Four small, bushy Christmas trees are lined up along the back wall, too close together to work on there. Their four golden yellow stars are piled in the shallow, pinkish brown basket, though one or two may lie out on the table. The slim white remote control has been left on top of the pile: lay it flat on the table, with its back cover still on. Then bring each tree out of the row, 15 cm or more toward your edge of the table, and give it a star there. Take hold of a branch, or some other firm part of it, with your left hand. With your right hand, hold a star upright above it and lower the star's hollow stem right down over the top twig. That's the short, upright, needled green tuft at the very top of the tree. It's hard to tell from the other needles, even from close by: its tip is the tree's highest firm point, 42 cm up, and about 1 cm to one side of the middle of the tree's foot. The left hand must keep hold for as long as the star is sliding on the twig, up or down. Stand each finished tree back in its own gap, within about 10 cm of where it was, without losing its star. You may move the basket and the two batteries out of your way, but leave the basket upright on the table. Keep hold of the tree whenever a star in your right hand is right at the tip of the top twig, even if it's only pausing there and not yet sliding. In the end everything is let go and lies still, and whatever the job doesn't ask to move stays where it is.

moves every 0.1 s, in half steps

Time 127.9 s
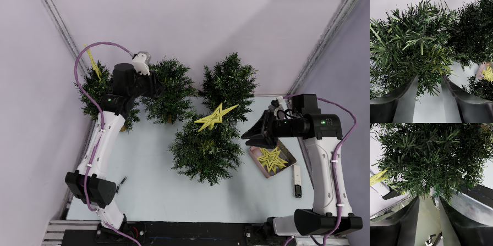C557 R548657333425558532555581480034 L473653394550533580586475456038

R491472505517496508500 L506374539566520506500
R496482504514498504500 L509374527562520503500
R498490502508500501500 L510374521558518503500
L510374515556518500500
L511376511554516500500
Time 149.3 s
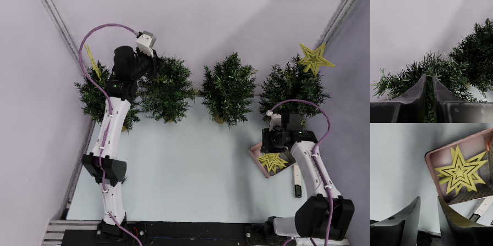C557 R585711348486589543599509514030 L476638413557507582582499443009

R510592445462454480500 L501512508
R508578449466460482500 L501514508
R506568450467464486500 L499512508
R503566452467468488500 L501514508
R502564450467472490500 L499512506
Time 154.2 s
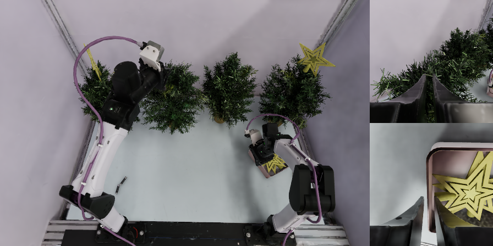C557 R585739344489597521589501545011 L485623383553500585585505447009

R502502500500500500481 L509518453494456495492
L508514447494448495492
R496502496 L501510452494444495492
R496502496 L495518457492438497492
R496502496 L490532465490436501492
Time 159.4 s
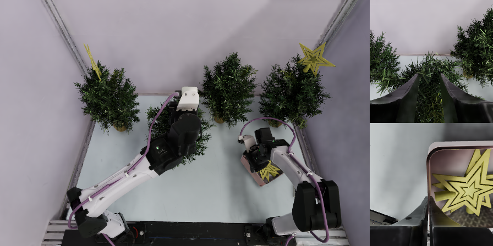C557 R573733331482597515587509548003 L494638357494506600600507506035

R486468466510512483498 L497482488492506501500
R486476468514512481498 L490490499488508499500
R479482457516510482498 L487488507485512494500
R489482473516510482498 L491494507486512496500
R496496481516512482498 L481510524477518487500
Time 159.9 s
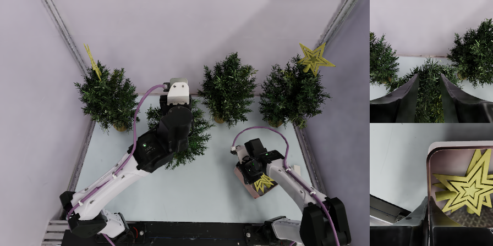C557 R564732319481597513586510550003 L490630356497508600600499503035

R500510486516514482498 L478528538470524480500
R505528493516512482498 L472542549461528473500
R510536501514512483498 L473550545455530467500
R516530516512514485498 L484562530452534466500
R518524522512514487497 L494572519448536466500
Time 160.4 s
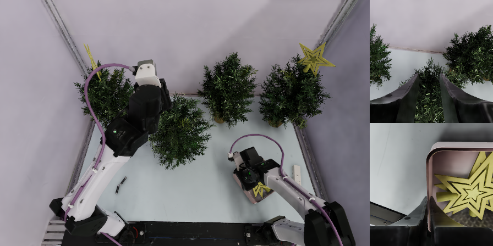C557 R562738315484597516587506550004 L477629364508521597597478497035

R514514522509512489496 L495576507444536465500
R512506521509512491496 L496574498442536463500
R512502521509512491496 L497570488440536463500
R512500519509510491496 L500572480438536465500
R512500519509510491496 L503574474438536465500
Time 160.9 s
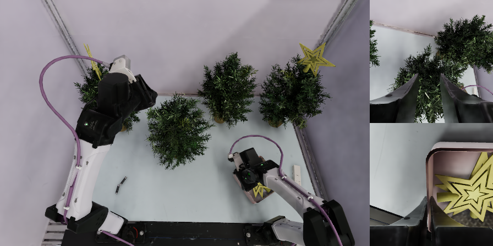C557 R563739315485597517587505549005 L468633363527538588589454493035

R512500519509510491496 L503576470436536464500
R510498519507510491496 L504574468436538464500
R508496517507508493496 L504568468436538462500
R508496515507504493496 L505566470440536463500
R507496513507502495496 L509562471442534465500
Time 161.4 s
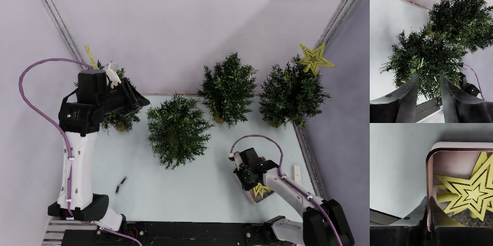C557 R563739316487597518589504545005 L463640359547553571577436497035

R507496513507500495496 L513552473449530468500
R507496513505500494496 L515544478457528471500
R507496513505500494496 L512540481461524475500
R507496513505500494496 L508538485465522476500
R507496513505500494496 L505538491466522478500
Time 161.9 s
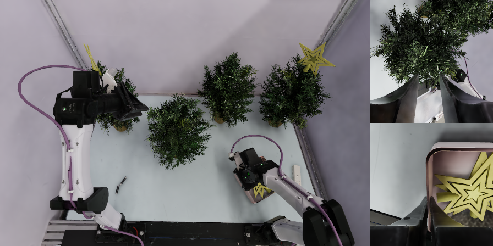C557 R563739316487597518589503545005 L462644355560556556567426502035

R507496513505500494496 L505536494472520483500
R507496513505500494496 L505532494474518483500
R507496513505500494496 L505528494476518483500
R507496513505500494496 L504522496480516486500
R505496513505500494496 L506522501481514488500
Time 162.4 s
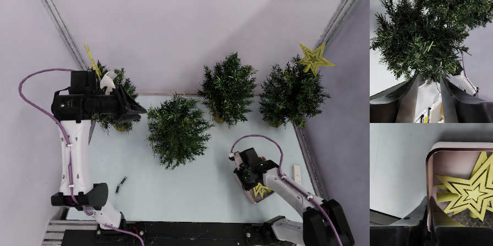C557 R563739316487597519589503545005 L461646354566557549563423505035

R505496513505500494496 L510520503483512490500
R505496513505500494496 L510520503485510492500
R505496513505498494496 L508518503487508492500
R505496513505498494496 L507520505487508492500
R505496513505498494496 L506518505487508492500
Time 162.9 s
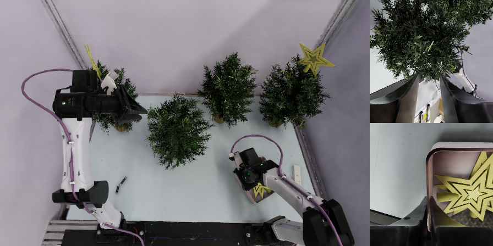C557 R563739316487597519589503545005 L462647354569557545562421506035

R505496513505498494496 L504514504491506495500
R505496513505498494496 L502506500496502498500
R505496513505498494496 L501496494
R505496513505498494496 L501494494
R505496513505498494496 L501494494
R507496513505498494496 L501494494
R505496513505498494496 L501494494
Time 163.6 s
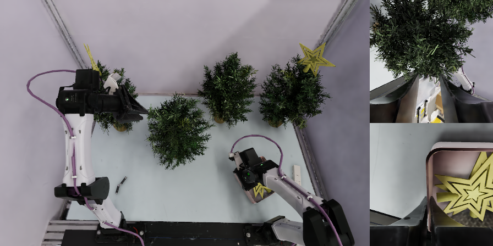C557 R563739316487597519589503545005 L462649355570557542560421508035

R505496513505498494496 L500496496
R505496513505498494496
R505496513505498494496 L500502504
R505496513505498494496 L499504506
R505496513505500494496 L499504506
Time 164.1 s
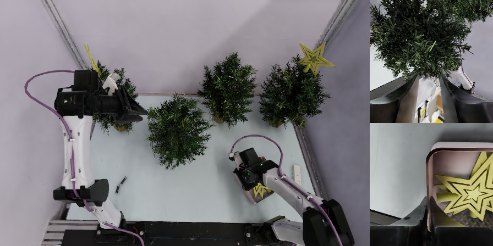C557 R563739316487597519589503545005 L462648354570557542560420507035

R505496513505498494496 L499504506
R505496513505498494496 L500502504
R505496513505498494496
R505496513504498496496
R505496513504498496522 L503506506
R505496513504498496522 L509512509
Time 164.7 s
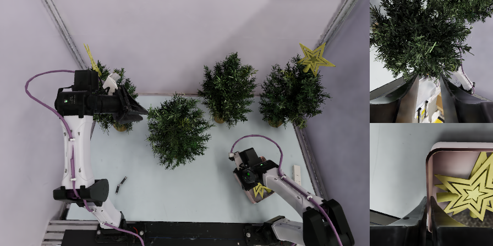C557 R563740316488598518589503545015 L462648354570557543560420507035

R505490513504498496519 L520526518
R504480515506498497500 L530538522
R506454515508498497500 L543538525
R506430515508500497500 L547534530508498501500
R508412515509508495505 L541524533510498501500
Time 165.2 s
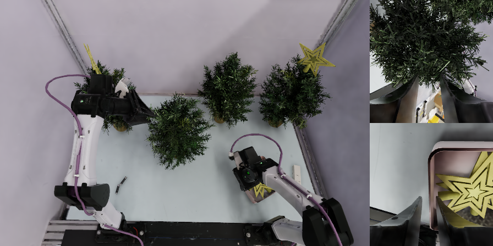C557 R563737316488598517590503544025 L469658358571559539560421510035

R510408515509516495505 L535518532510496501500
R519432508503530492500 L523508527510496501500
R526456503499542490500 L518506520508496503500
R532472502497552490500 L511502513506496503500
R534478506499558488500 L507498509506498503500
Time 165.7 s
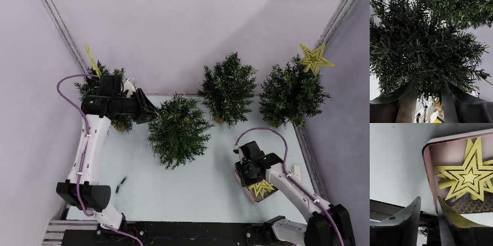C557 R564729317492598518596503526029 L473660362571557541560420508035

R533480512501562488500 L504500504
R531482514501562488500
R531482514501562488500
R531482514503562488500
R531480512503562488500 L502502498500498502465
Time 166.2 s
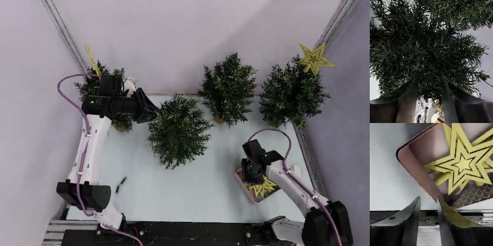C557 R566730317502599516600500491029 L473660362570557542560421508029

R531478510504562486500 L502500498500498502465
R531476510502564486500 L500498498500500500478
R531476510502564486500 L502496498502500498487
R531474508502564486500 L502496498502502498487
R534474506502562486500 L502496498502502498487
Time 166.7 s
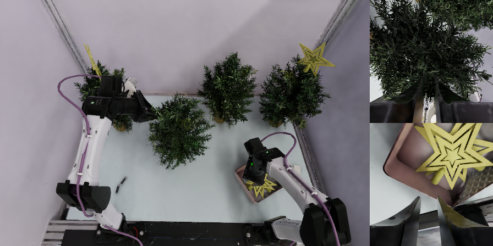C557 R569729318510599512589497455029 L473661362569558543561421509014

R534476502500562486500 L502496500
R534478502500562486500 L502496500
R532484500498560486500 L502496500
R528490499498556486500 L502496500
R526490501500544486500 L502496500
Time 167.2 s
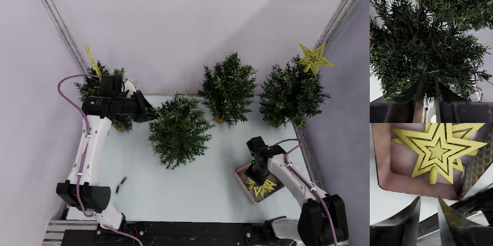C557 R571729317515599504568492427029 L473661362569558543561421509014

R524490501500534486500 L502496500
R524486503501520488500 L502496500
R524484503501512488500 L502496500
R522484502501506488500 L502496500
R522482502501502488500 L502496500
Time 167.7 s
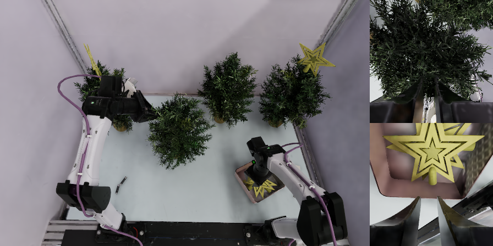C557 R571730317517599501559491420029 L473661362569558543561421509014

R522482501501500488500
R518484502501500490500 L502496500
R514488502501500494500
R508492499
R504496498 L502496500
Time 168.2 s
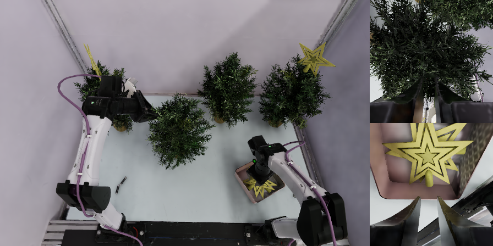C557 R574728317521598501557488419029 L473661362569558543561421508014

hold
hold
hold
hold
hold
hold
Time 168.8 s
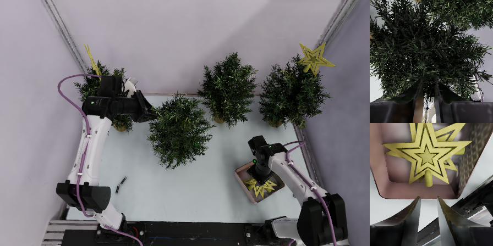C557 R574728317521598501557489419029 L473661362570558542561421507014

hold
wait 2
R496510498498498504500
R493520493495498509500
R489540489488498519500
R488560483481498524500
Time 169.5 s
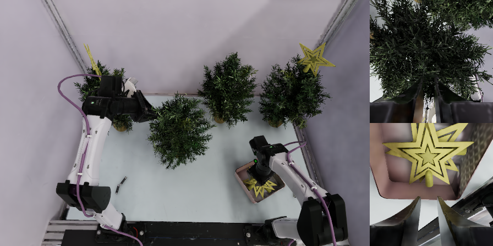C557 R574729317518598500558490419029 L473661362570557542561421507014

R486556482481498522500
R483556486484496520500
R483548492488498521500
R487540494490498517500
R489532493491500511500
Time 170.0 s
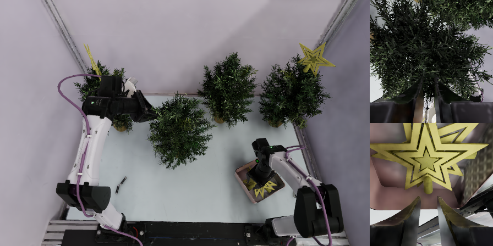C557 R573736316509599493560489420029 L473661362570557542561421507014

R489524493493498507500
R491520491495500506500
R491520487493500505500
R492520485493500505500
R491518487493500505500
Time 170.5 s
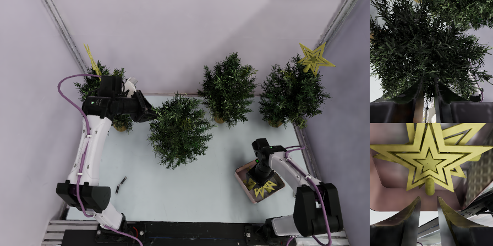C557 R573737316508599494560490421029 L473661362570557542561421507013

R493516487493500505500
R493514489494500503500
R495508493
R498504498
R500506500
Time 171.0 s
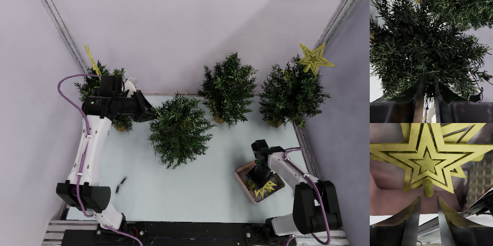C557 R572739315506599491560489421029 L473660362570557543560421507013

R500510500
R500516498
R500518500
R500520502
R500518504
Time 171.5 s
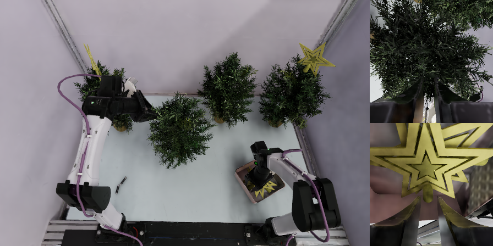C557 R572742314506599490560489421029 L473660362570557543560421507013

R500516504
R502516504
R502510504
R502506502
R500502502500500498470
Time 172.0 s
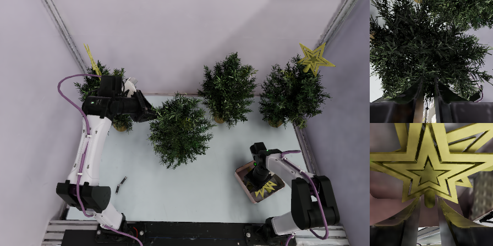C557 R572744315505599491560489421024 L473660362570557543560421507013

R500500500500500498470
R502500500500500498482
R502500500500500498483
R502500500500500498483
R502500500500500498483
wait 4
R502492500
R502482500
R502456502
R500432502502498500490
R492404515510492501490
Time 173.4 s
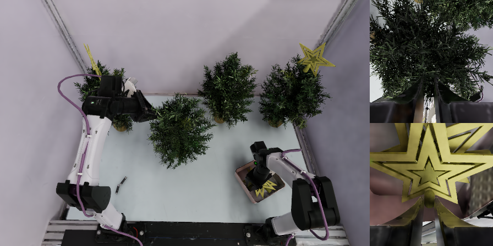C557 R572741315506599490560489421018 L473660362570557543560421507013

R485388524518486500490
R472388531524476501490
R462394534530468499490
R455400537534464500490
R455400541538464498490
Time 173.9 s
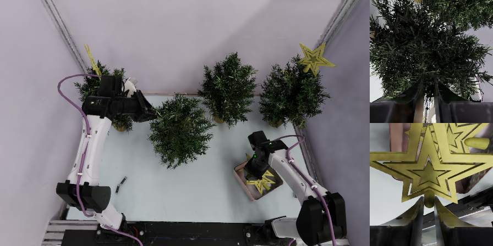C557 R566723322505600508571502430018 L473660362570557543560421507013

R453396545542464499490
R452394549547464497490
R452390549548464499490
R452388549550464500490
R452384551552464502490
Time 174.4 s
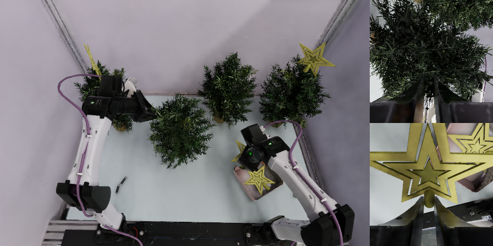C557 R556707329501595532585516449018 L473660362570557543560421507013

R450380553554464502490
R447376554556464504490
R445370556558464505490
R445368556560464507490
R446364554562462507490
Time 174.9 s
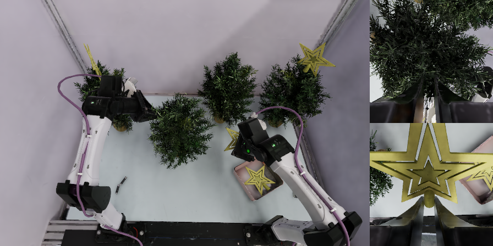C557 R547691337491584553593527474018 L473660362570557543560421507013

R444360554562462507490
R442354554564462507490
R438350553566462507490
R436354553564462507490
R432356551564462505490
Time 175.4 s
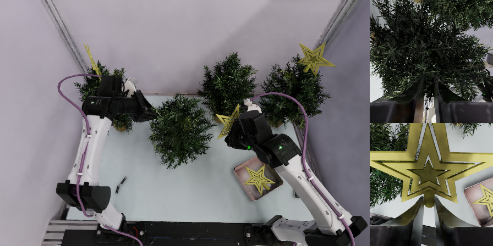C557 R538672344476566571595531503018 L473660362570557543560421507013

R426354550564460505490
R414356549564460505490
R408356548564460507490
R398354543564458507490
R424380532551468508490
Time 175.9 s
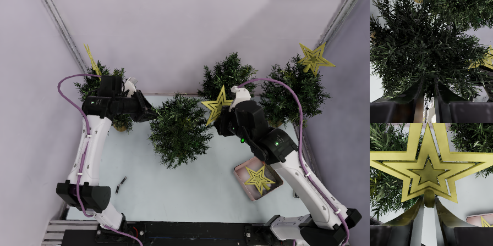C557 R525656352461547580592525530018 L473660362570557543560421507013

R418378527553468510490
R411376524555466510490
R390364528561462511490
R409382520553468512490
R416392517551472512490
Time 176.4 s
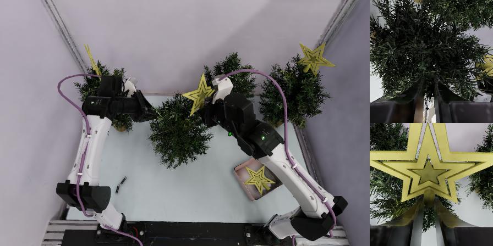C557 R511646357449531580586515549018 L473660362570557543560421507013

R422398513549474512490
R416394515551472512490
R416402513549472512490
R429410508545474511490
R439414503541478513490
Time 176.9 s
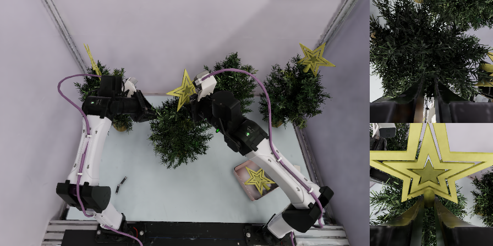C557 R499643362440520578580504560018 L473660362570557543560421507013

R448412498539480514490
R460414493534484516490
R467422492530484516490
R471432493528486515490
R471442493526486515490
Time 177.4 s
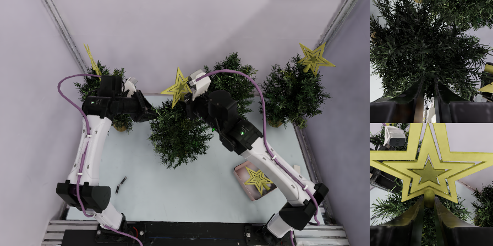C557 R495640363437512576577499564018 L473660362570557543560421508013

R469452492525486513490
R473466493519488510490
R475468489517488510490
R477468487515488512490
R478466485515488512490
